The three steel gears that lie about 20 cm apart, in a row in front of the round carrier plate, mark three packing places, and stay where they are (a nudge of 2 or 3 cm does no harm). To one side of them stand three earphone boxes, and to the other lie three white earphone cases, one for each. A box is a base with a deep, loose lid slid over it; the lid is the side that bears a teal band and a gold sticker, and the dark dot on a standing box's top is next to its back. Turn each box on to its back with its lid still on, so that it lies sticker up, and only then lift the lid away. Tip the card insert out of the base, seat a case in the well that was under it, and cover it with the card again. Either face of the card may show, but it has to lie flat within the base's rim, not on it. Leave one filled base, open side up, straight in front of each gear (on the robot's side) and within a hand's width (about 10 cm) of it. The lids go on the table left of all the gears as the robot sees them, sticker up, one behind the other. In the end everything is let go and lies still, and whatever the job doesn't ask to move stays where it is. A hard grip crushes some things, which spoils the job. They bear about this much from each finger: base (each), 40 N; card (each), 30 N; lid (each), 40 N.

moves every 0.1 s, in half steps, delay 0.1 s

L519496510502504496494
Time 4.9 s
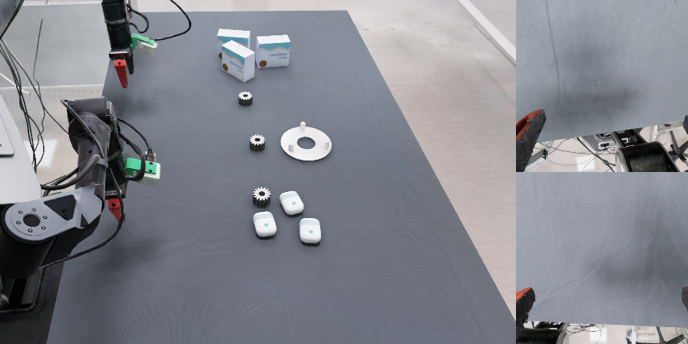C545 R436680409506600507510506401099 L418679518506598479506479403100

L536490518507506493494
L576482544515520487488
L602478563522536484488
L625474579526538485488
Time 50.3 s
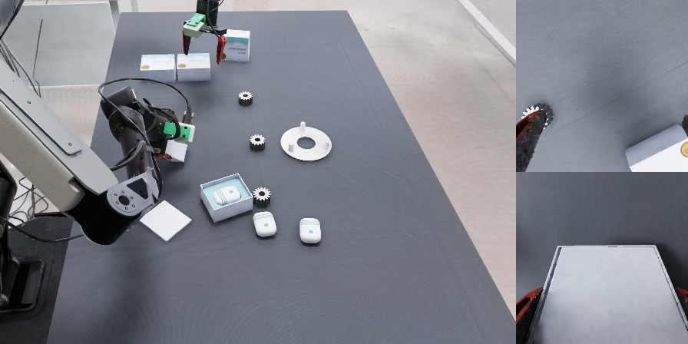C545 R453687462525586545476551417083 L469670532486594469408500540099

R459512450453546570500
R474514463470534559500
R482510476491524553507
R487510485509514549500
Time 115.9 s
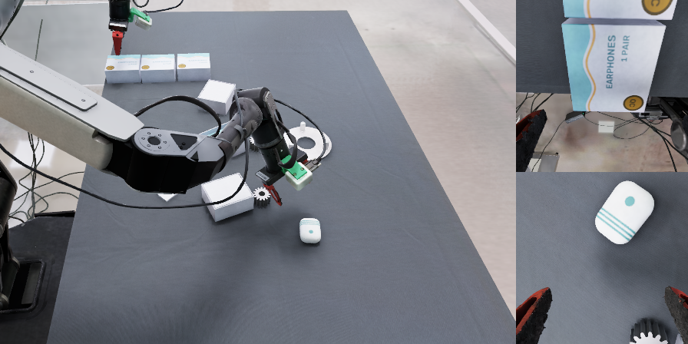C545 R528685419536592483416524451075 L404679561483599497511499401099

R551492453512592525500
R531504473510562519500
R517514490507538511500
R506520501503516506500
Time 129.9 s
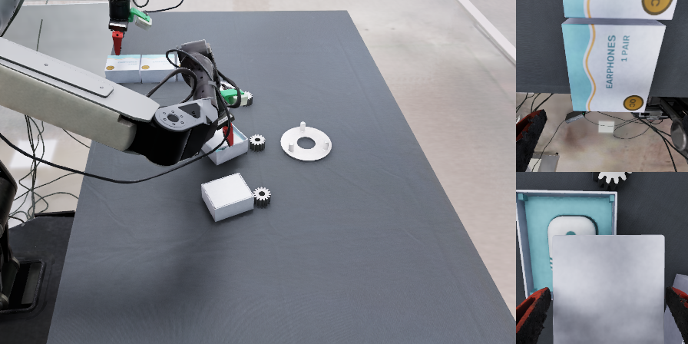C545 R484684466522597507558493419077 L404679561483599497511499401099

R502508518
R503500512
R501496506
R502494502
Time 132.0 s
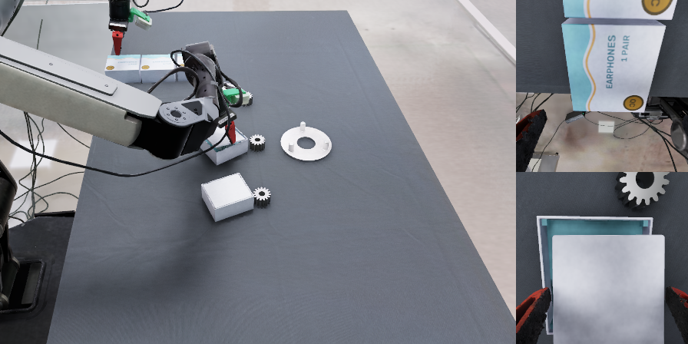C545 R485689474522597508559494419077 L404679561483599497511499401099

R502506520
R502504516
R501504512
R501504506
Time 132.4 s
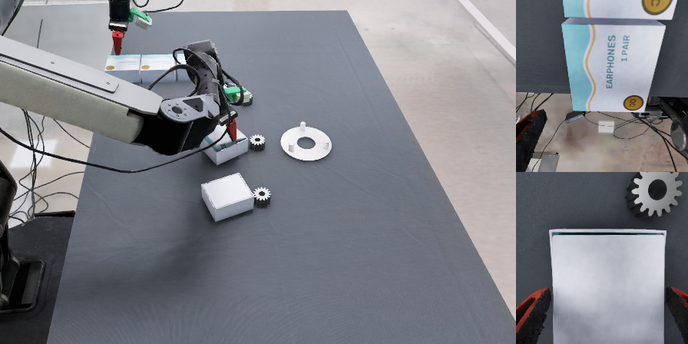C545 R486690477522597508559494420077 L404679561483599497511499401099

R499502506
R500502504
R500502504
R500502504
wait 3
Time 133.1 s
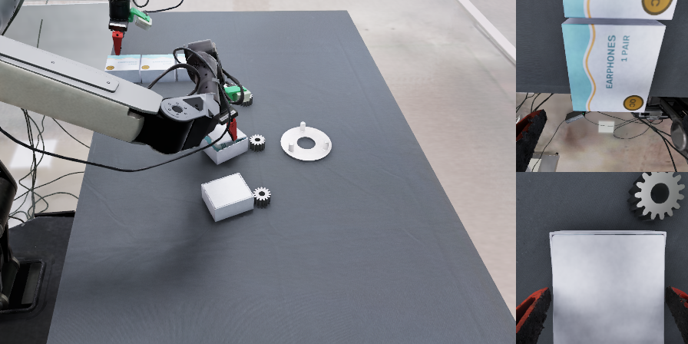C545 R486690477522597508559493420077 L404679561483599497511499401099

R500502500500500498524
R500502500500500498524
R498500500500500500515
hold
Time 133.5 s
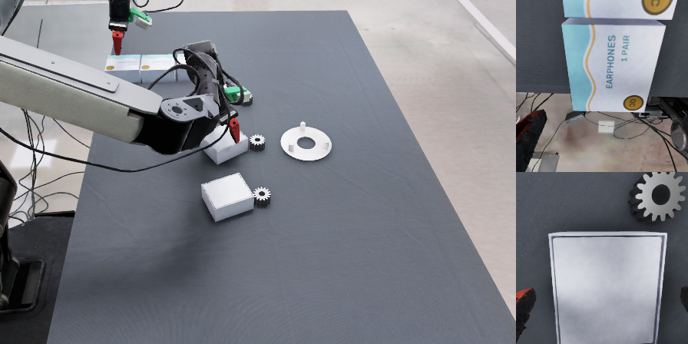C545 R486690477522597508559493420099 L404679561483599497511499401099

hold
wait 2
R502488496
R503478494
R493462485509500495500
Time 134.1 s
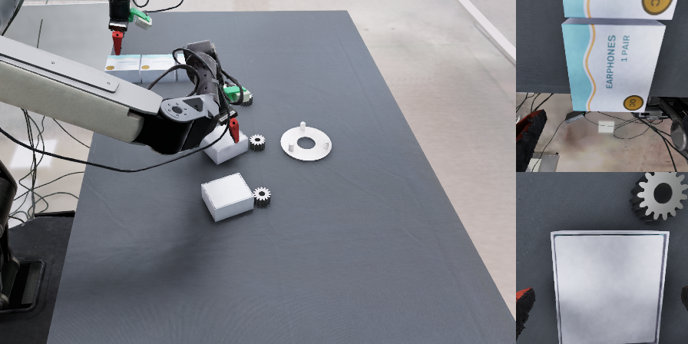C545 R485689478522597509560494420099 L404679561483599497511499401099

R488450475517502488500
R489456471520502486500
R495468471517502488500
R500484482511502493500
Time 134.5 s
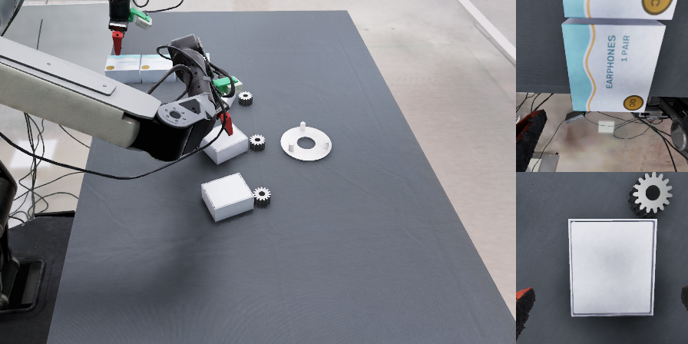C545 R482682476528594519559499419099 L404679561483599497511499401099

R501496488
R503500494
hold
hold
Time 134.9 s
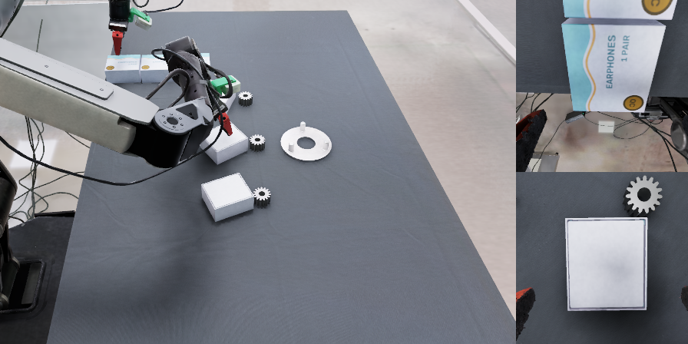C545 R482680474530593522559500419099 L404679561483599497511499401099

R497496486
R491492473
R471482445504502502500
R458472421506504505500
R451466405508504503500
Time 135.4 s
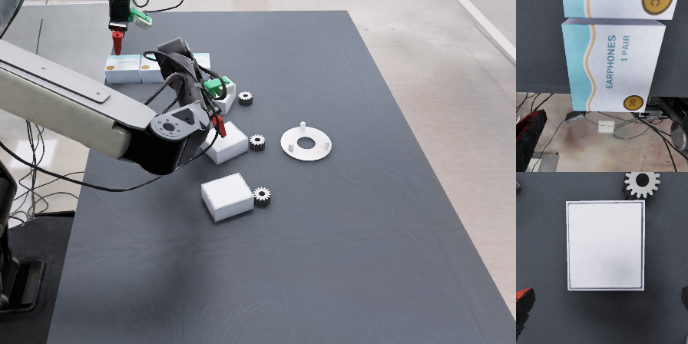C545 R477678469529593525559503419099 L404679561483599497511499401099

R452466401508506503500
R462476424506504503500
R477484447
R490492475
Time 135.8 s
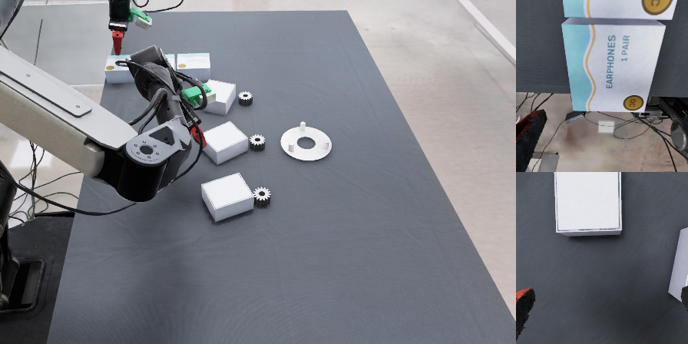C545 R467672453528592529557508418099 L404679561483599497511499401099

R497496490
R500498496
hold
hold
